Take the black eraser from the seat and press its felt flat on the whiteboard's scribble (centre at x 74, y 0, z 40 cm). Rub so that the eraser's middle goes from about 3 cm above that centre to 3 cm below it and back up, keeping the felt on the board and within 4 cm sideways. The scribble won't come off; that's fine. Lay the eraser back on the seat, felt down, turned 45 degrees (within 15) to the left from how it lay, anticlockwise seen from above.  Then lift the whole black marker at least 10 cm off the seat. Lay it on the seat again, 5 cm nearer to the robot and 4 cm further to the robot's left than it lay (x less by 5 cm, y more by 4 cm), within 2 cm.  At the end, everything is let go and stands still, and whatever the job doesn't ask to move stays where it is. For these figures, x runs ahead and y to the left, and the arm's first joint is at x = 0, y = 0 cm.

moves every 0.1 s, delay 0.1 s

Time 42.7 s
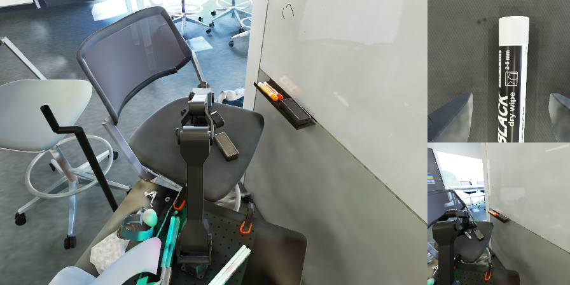C546 R486693437486596522583499556042

R500505500
R500505500
R500504500
R500504500
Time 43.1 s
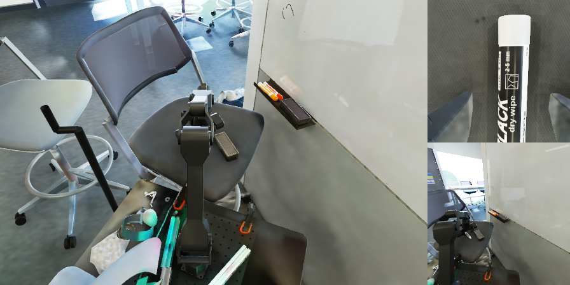C546 R486695437486597522583499556042

R500504500
R500504500
R499504500
R500505500
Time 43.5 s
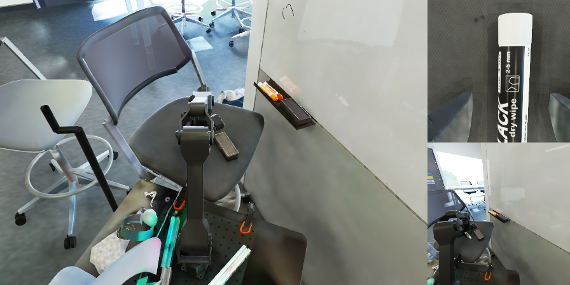C546 R486696437486596522583499556042

R500504501
R500505500
R499503500
hold
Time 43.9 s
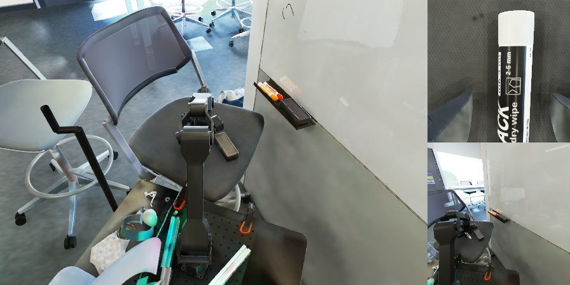C546 R486698437486597522583499556042

hold
hold
hold
R500500500500500500460
R500500500500500500460
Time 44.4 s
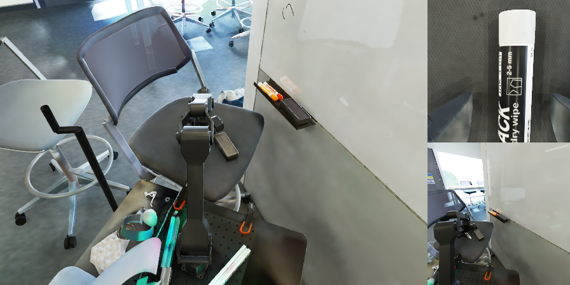C546 R486698437486597522583499556027

R500500500500500500473
R501500500500500500488
R500500500500500500488
R500500500500500500488
